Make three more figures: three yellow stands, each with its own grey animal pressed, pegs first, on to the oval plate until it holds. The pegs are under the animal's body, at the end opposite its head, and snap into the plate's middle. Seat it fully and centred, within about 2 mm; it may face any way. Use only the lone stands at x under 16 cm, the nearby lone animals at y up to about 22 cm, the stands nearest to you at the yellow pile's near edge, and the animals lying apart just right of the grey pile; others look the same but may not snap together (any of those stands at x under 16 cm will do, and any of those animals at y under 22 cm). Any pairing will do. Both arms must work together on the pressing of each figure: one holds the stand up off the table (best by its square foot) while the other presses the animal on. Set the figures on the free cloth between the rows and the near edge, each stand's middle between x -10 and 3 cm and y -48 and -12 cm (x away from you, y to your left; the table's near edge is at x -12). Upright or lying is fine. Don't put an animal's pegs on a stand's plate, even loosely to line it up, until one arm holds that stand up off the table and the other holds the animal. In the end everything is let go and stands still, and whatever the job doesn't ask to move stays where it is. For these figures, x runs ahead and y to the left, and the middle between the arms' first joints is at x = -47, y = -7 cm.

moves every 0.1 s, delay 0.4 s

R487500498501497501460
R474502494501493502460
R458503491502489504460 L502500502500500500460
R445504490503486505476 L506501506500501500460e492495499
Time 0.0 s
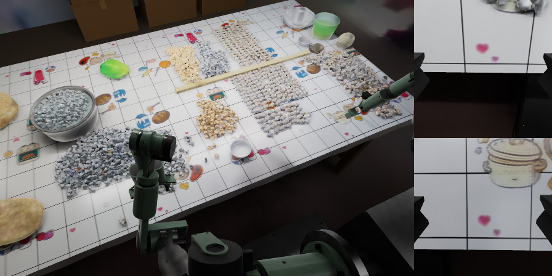C555 R665721436486595529592502539077e705707384 L457721344497600501592502539077e460698298

R438504488503484505495e480504496 L510502512500502500460e491493501
R436503488503483505500e480503497 L512502515500503500469
R436503487503483505500 L518502520500503500489
R435503487503484506500 L522503524500503499500
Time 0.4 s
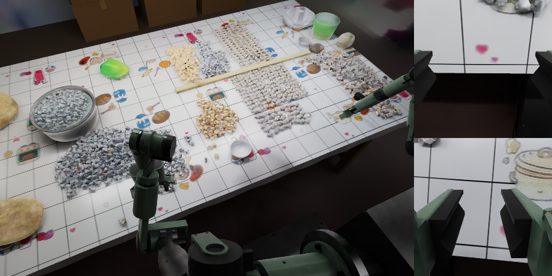C555 R649722434478593529586505551022e700708383 L459721346497600501592502539050e460698299

R435503487503484506500 L524503527500504499500e503491516
R435503487503484506500 L525503527500504500500e502489517
R435503487503483506500 L524503527500505500500
R436503486503483505500 L525503528500505499500
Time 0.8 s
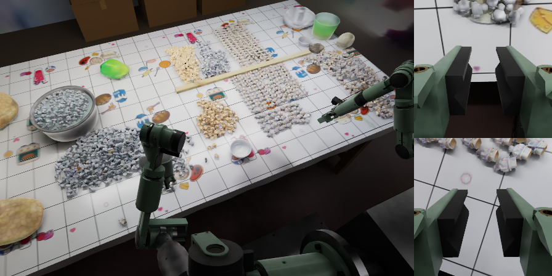C555 R623723430464590526571508570022e691709382 L466723353498600501594502534018e460695303

R436503487503484505500 L525504528500504499500
R435503487503484506500 L525504529500504500500
R436502487503484506500 L525503528500505500500
R436502486503484506500 L526503528500505500500
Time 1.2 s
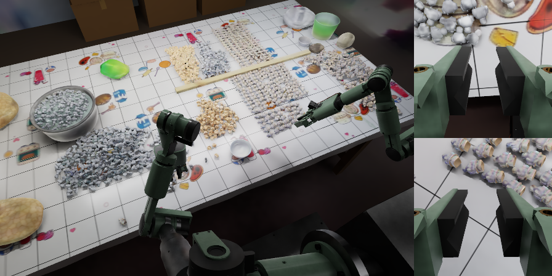C555 R596724426452585520552509585022e680708380 L476724365499600500596501528018e464692311

R437502487503485506500 L525503527500504499500
R436502486503484506500 L525503528500504499500
R435502486503484506500 L525502528500504500500
R435502486503484506500 L526502528500505500500
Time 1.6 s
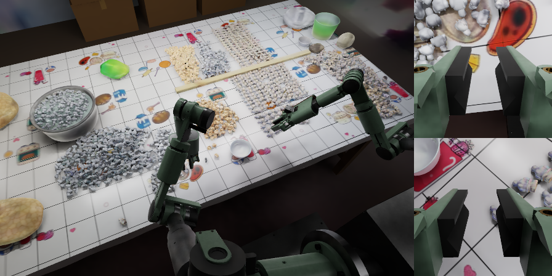C555 R569726422441580511530509595022e670706381 L487726377499600500597501522018e470689319

R436502486503484505500 L522508524500504500500
R435501486503484505500 L517513520500503500500
R436501486502485506500 L510517511
R438502487502485506500 L505519505
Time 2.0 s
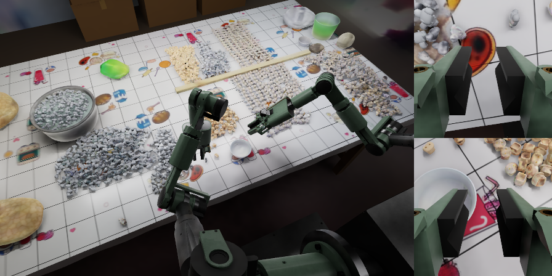C555 R543727418434575500506505600022e657699383 L497728388500600500599500516018e477685326

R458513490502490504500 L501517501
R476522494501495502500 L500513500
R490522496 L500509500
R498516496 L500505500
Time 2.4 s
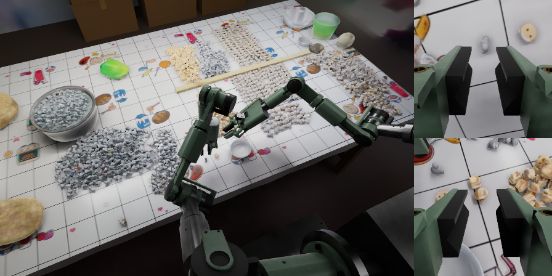C555 R520728414430571488485502599022e644690385 L502733394500600500599500514018e481683329

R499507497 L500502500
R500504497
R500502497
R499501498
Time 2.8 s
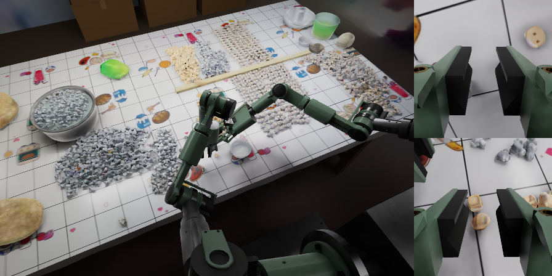C555 R510735413429569484478500598022e636683386 L502738394500600500599500514018e481685328

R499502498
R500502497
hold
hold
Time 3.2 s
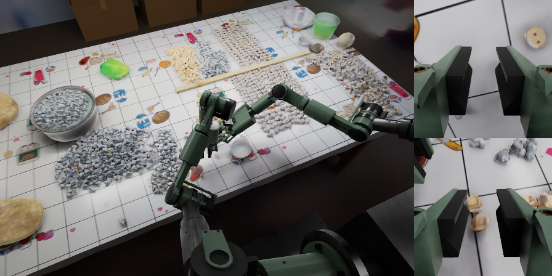C555 R510736413429569484478500598022e636683386 L502738394500600500599500514018e481685328

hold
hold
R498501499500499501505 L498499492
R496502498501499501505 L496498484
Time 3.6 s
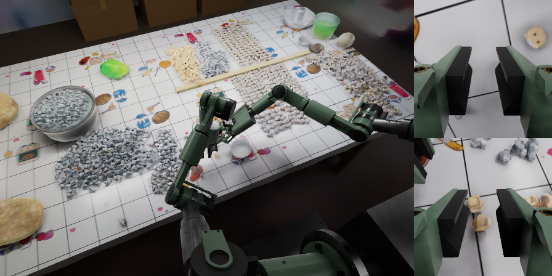C555 R510736413429569484478500598022e636684385 L502738394500600500599500513018e481686326

R493503496502497501500 L493496471500501500500
R491505494503496501500 L489495460
R490505493503496501500 L489498462
R489505493503495501500 L491501468
R492503495502497501500 L495505483
R495501497502498501500 L499509495
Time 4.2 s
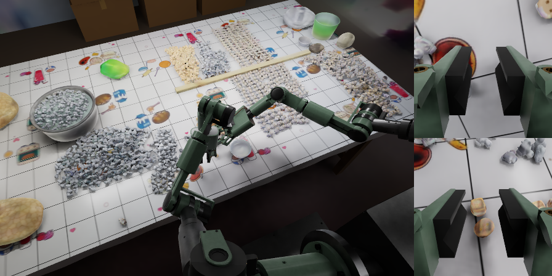C555 R508738411429568483474497597026e634682385 L500737383499600500599501512018e478690321

R497501499 L500506499
hold
hold
hold
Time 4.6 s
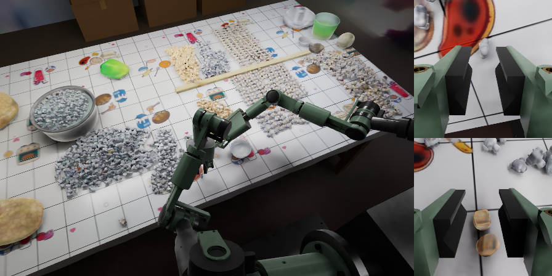C555 R505740409429568482469493595026e632680384 L498738375500600500599500512018e475695315

hold
R500502499 L500504500500501499500
R500504500 L500508500
R500507500 L499512500500501500500
R501509500 L500514500500502500500
R501507500 L500513499
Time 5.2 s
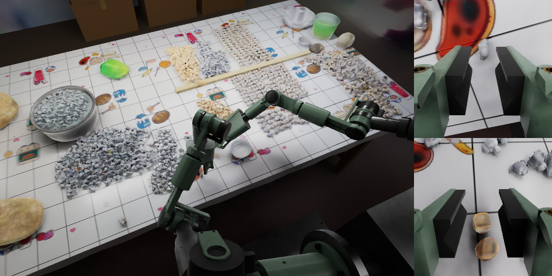C555 R504740409429568482469492595026e631679384 L498739375500600500599500511018e475695314

R500505500 L500512500
R500503500 L500507500
hold
hold
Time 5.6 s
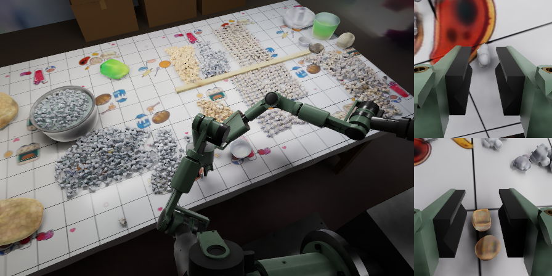C555 R504743409429568482469492595026e631679384 L498744375501600500600499509018e475697312

hold
R500500500500499500475 L500500500500501500481
R500499500500499500475 L500500500500501500481
R500499500500500500484 L500500500500500500490
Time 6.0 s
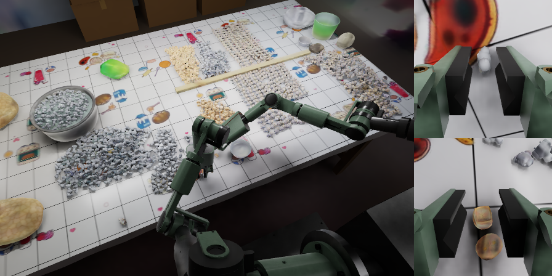C555 R504743409429568482469492595026e631679384 L498746375501600500600499510018e475697311

R500500500500500500489 L500500500500500500494
R500500500500500500489 L500500500500500500494
R500500500500500500489 L500500500500500500494
hold
